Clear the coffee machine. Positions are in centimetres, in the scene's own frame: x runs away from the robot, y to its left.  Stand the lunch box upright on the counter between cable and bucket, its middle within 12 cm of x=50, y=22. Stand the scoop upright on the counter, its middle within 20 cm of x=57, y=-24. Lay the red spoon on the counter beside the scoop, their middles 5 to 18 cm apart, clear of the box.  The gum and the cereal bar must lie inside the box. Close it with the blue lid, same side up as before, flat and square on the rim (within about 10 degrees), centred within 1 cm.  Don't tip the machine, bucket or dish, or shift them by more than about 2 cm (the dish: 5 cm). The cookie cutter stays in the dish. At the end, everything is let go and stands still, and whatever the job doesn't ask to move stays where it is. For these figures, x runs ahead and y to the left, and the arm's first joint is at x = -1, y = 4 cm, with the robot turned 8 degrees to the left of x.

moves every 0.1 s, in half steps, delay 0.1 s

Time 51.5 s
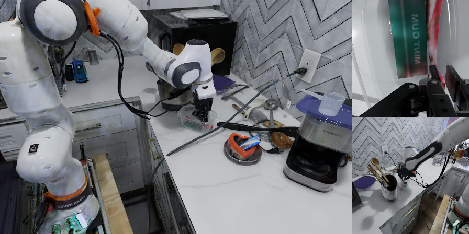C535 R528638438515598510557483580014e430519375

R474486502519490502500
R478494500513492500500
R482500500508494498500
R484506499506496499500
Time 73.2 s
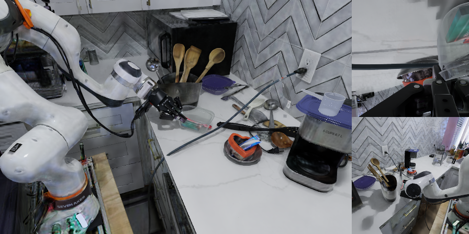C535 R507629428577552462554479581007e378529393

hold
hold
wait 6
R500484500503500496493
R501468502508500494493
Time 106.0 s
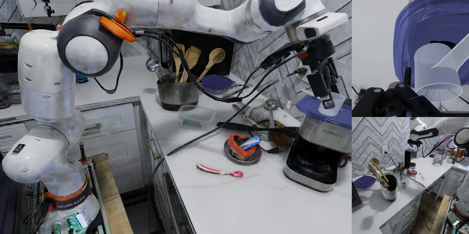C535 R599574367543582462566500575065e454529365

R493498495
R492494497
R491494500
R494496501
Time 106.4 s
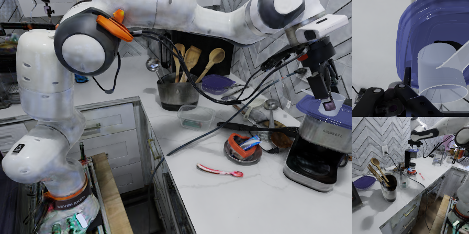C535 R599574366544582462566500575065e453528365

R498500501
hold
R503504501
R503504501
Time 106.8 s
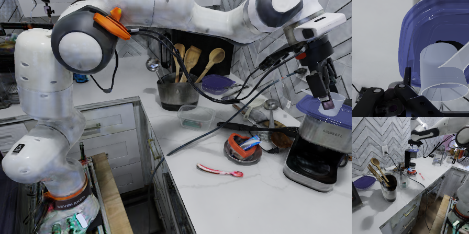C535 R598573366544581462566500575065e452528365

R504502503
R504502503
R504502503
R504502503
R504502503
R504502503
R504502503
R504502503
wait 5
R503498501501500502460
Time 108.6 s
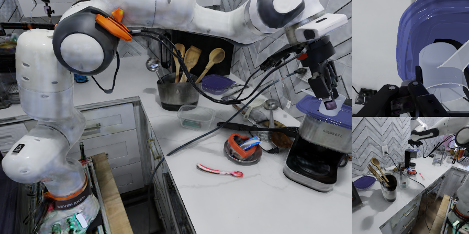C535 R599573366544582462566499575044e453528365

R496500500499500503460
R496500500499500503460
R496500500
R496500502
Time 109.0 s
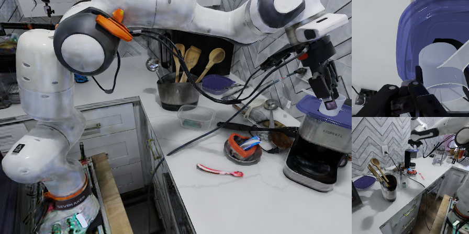C535 R599573366544582462566499575044e453528365

hold
hold
R490480494
R483460489
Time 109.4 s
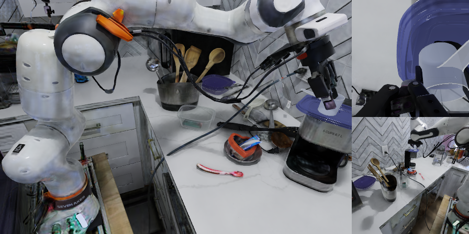C535 R598573366543582462566500575044e453528365

R461452473
R440452457
R419464443
R402482436
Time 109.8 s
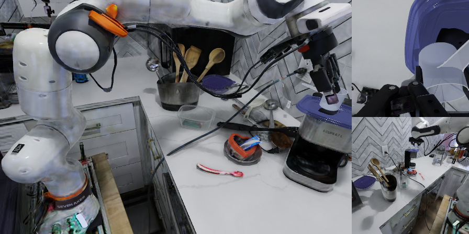C535 R596568363543583463566499575044e450526364

R394496433
R415502452
R414506450495500496490
R411508445495500496490
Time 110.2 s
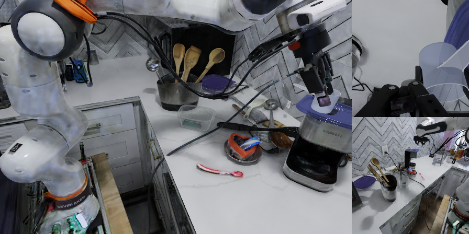C535 R585565356541583463566500575044e439521364

R405508437497498495490
R420506444497498495490
R417516444497500495490
R414528445497500495490
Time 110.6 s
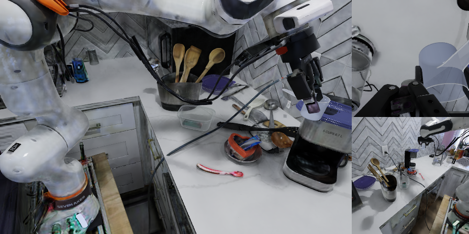C535 R576566349541583463566501575044e429518366

R409540441497500495490
R425532451497500495490
R437548460499500494490
R449566470499500494490
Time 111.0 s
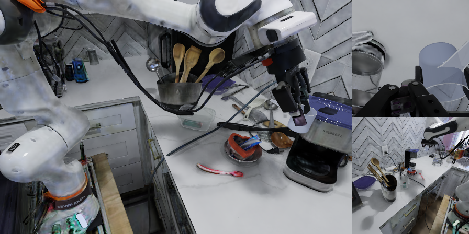C535 R567570343541583462566502575044e421517368

R455586474499500494490
R463570476499500494490
R468572478499502494490
R474574480498502492490
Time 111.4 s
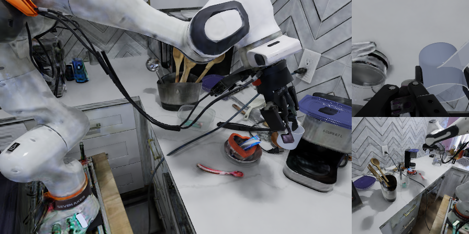C535 R563581342541584463565502576044e418517368

R477584481498504492490
R478568480495504491490
R481572481495504491490
R485578483498504492490
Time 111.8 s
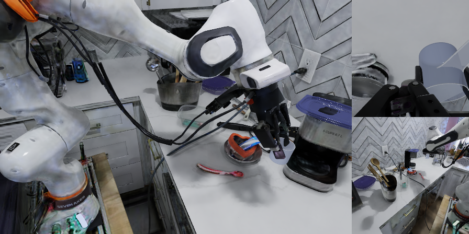C535 R561592341541584463565502576044e418517368

R486592485498504492490
R489574488498502492490
R490578489498502492490
R488580490498502492490
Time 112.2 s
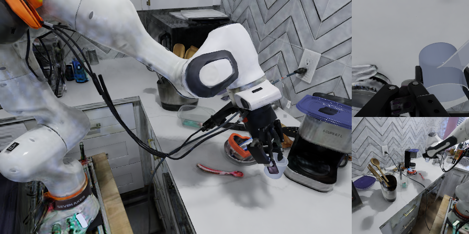C535 R560603339541583463565502576044e420517367

R487592489499502494490
R487574493501502493490
R487578493501502493490
R488580495501502493490
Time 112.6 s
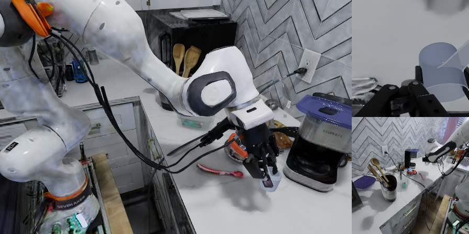C535 R559616338541583462566502576044e425517365

R488584495501502493490
R487574497502502495490
R488566499504500494490
R489554501504500494490
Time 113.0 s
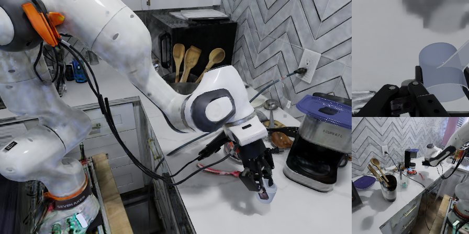C535 R559625337541582461566503575044e429518363

R489548501504500494490
R487542502504500494490
R488534504504500494490
R488528504504500494490
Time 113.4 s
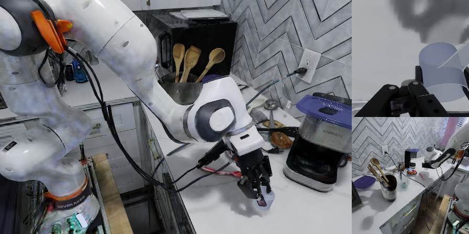C535 R559632337541582460566503575044e433519361

R487526505504500495490
R489524505504500495490
R489524505504500495490
R489526505504500494490
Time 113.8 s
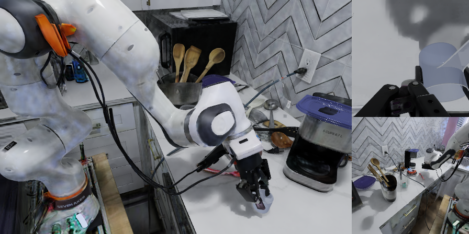C535 R558635337541582460566503575044e435520360

R491522505504500494490
R491516505504500495490
R491512505504500495490
R492506506504498495490
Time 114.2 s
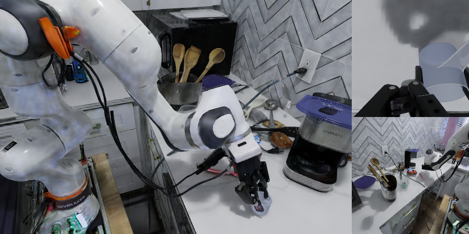C535 R558637337541582460566503575044e436520360

R492506506504498494490
R492506506504498494490
R490506503
R488506504
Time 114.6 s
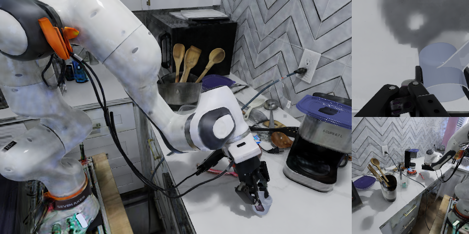C535 R558637337543581461566501575044e436520359

R492502502
R494498501
R494498501
R494498501
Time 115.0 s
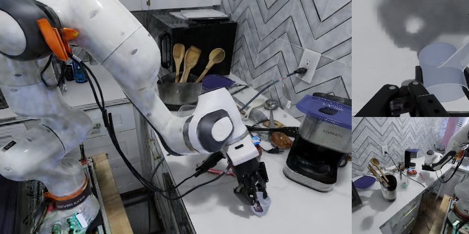C535 R558638337544582462566500575044e436520359

R494498501
R496498500
hold
hold
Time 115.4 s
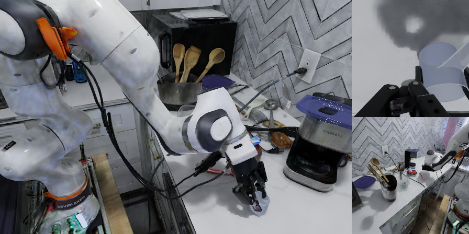C535 R557638337544582462566500575044e436520359

hold
hold
hold
R502498499500502500519
R502498499500502500519
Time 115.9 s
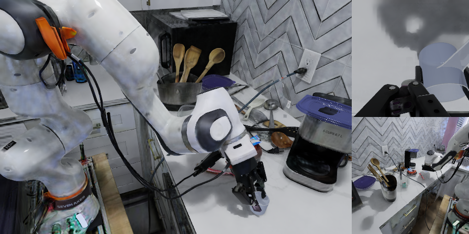C535 R557638337544582462566500575044e435520360

R502498499500500500519
R502498499500500500513
hold
hold
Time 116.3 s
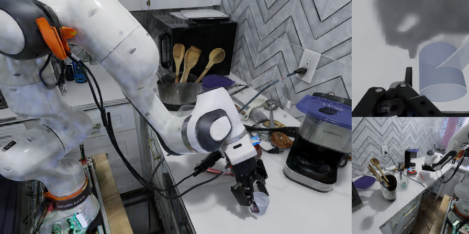C535 R557638337544582462566500575063e435520360

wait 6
R492480506
R483458515
R471434526
R458418537
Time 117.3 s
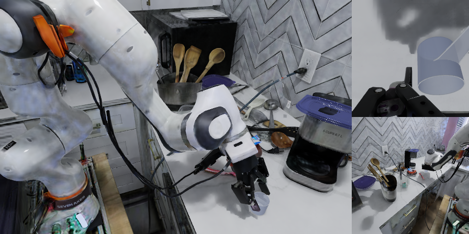C535 R557635338544582463567498575064e433519361

R456418559496488506500
R456424576497478511500
R465444590497470515500
R474460594497464517500
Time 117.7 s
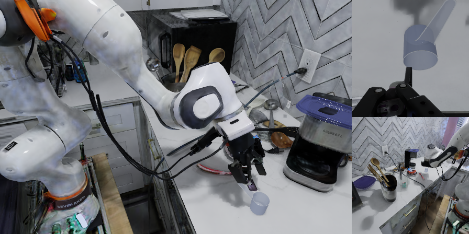C535 R554623347545583466562499578064e423517367

R482478579498466514500
R488486578499466516500
R493488578499464516500
R496488572501468515500
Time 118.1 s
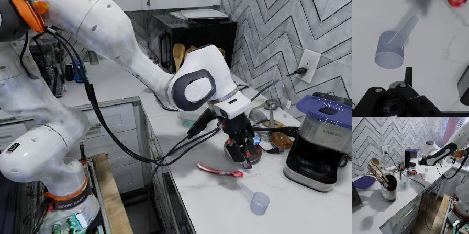C535 R553618361545585473548502588064e417517370

R502484578501464515500
R506480582502460517500
R509484565501466515500
R513486565501464515500
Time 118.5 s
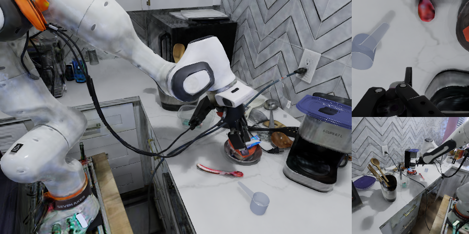C535 R552615373544588482532503595064e416517370

R518490570500460518500
R524496573501454520500
R533500573502450521500
R539506568505448522500
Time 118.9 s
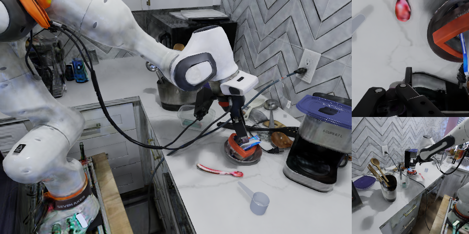C535 R553612384540591492510505599064e417517370

R541510558504452521500
R538512543505462518500
R533514539503468514500
R529512535503472514500
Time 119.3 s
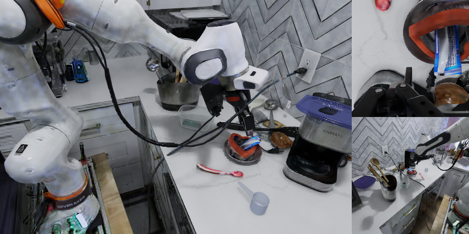C535 R557612390535594500492503600064e422517369

R525510532502474513500
R524508530502476513500
R522508525501480511500
R521510523503482510500
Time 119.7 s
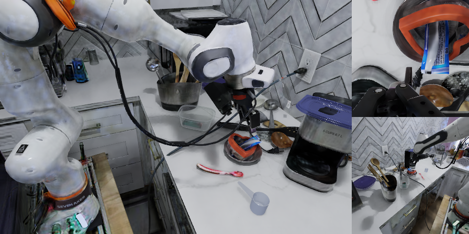C535 R559612394530595504480502598064e427518369

R518510522503482510500
R519510524503482510500
R516508519502486508500
R514508515501490506500
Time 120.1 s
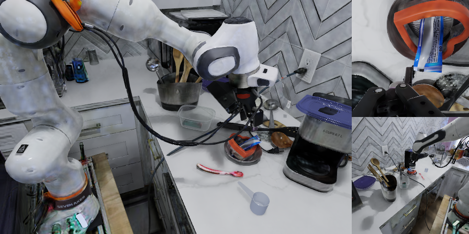C535 R560612397527596507473501596064e430519369

R510510511501494506500
R509510509502494504500
R508508507502496504500
R508508507502496504500
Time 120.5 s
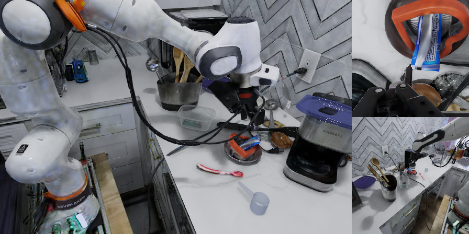C535 R561612397527596507471501596064e431519369

R507508505
R506506504
R503504501
R502500499
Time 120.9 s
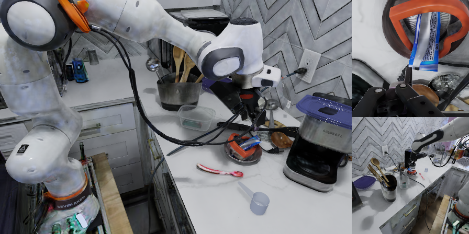C535 R562613398525596508470500595064e433519368

hold
hold
hold
hold
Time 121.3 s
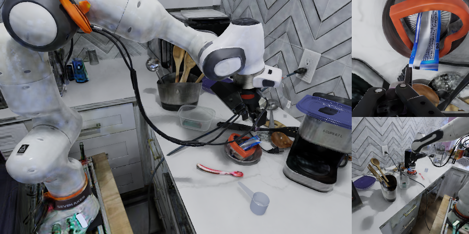C535 R562613398525596508470500595064e433520368

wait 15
R506524499500508500500
R517544498500518500500
R529562499500524500500
R542572499499526498500
R546572501498522496500
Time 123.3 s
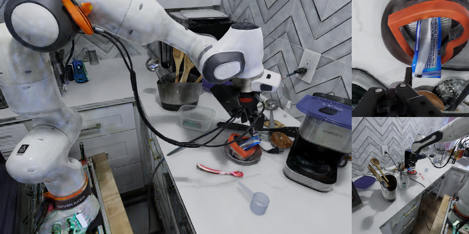C535 R562618397524597507477499597064e435520368

R540554504498516496500
R537544506497510495500
R535534507497506495500
R536530509499504494500
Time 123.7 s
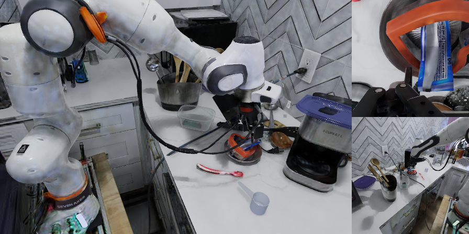C535 R564626396523597505484499599064e440522368

R533528508499504494500
R533528508499504494500
R530522507
R529522508
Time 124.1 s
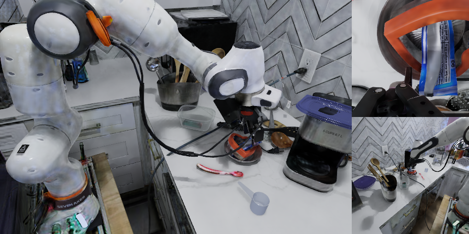C535 R565629397524597505484499599064e442523368

R529522508
R529524508
R529520508
R527516509
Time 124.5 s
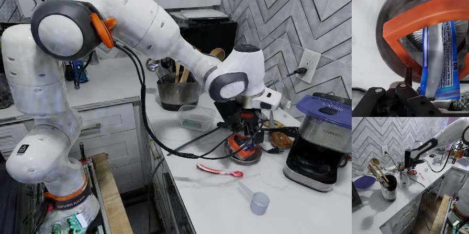C535 R566631397524597505485499599064e444523368

R526512507
R526508507
R526508507
R524508508
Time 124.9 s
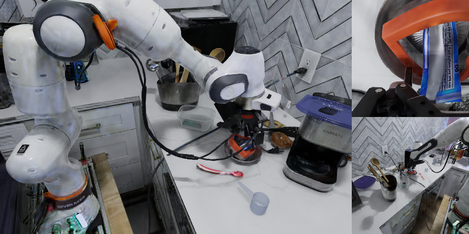C535 R566632397524597505485499599064e444524368

R522508509
R517506507
R511502503
R505500502
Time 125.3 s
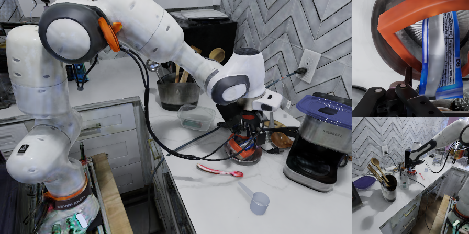C535 R569633398526596504485500599064e446525368

hold
R497496499
R496498500
R496498500
R496498500
R496498500
R495498498
R496498497
R496498497
R496498497
R496498497
R496498497
R496498497
R496498497
R496500497
R495500498
R495500498
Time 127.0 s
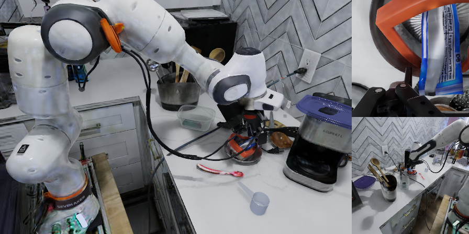C535 R570633398527596504486500599064e447525368

R495502498
R495502498499498503460
R496502500499498503460
R497500499501498502460
R500500500500500500460
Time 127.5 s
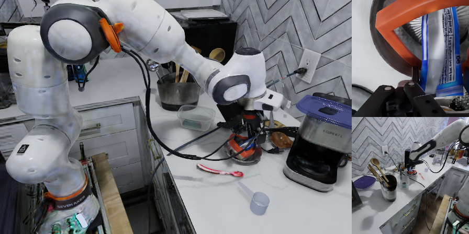C535 R569633398526596504485500599048e447525368

R499502498500500500460
R500502500500498500460
R500500500500498500460
hold
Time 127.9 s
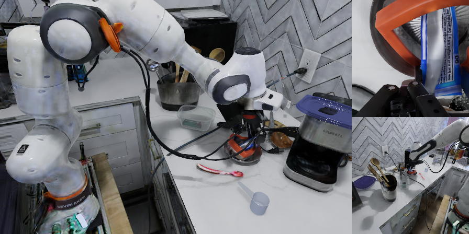C535 R569633398526596504485500599045e447525368

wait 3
R517490503
R532480506
R547466508
R559456510
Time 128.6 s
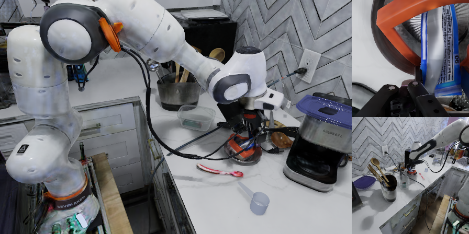C535 R570631398526597504485500599045e447525368

R553434511
R545420508
R525402514503508505490
R506388521503514510490
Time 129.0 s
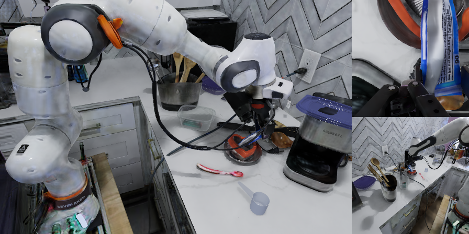C535 R574622398526597503485501599045e447525368

R485412537504528516490
R469442550506538521490
R453474562507544523490
R445494569508546525490
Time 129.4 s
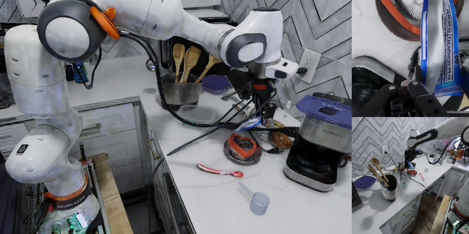C535 R571609401518598501496500600045e445524369

R461502556507536519490
R457500556506532517490
R450498557506530515490
R440496562506530515490
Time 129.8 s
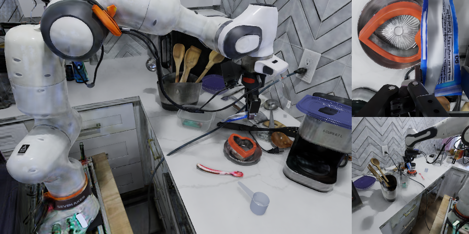C535 R561610409507600500513499599045e444524370

R431494567505530513490
R424494566505530513490
R420496563505530513490
R417500561504528512490
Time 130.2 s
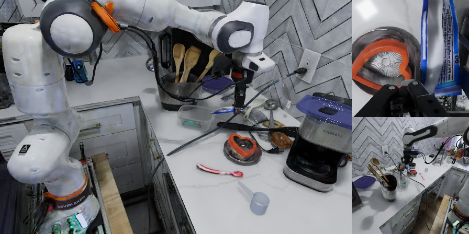C535 R552609417500600501524499597045e442523372

R416502559504526512490
R416506559503524510490
R440504542502520508490
R448506538503516505490
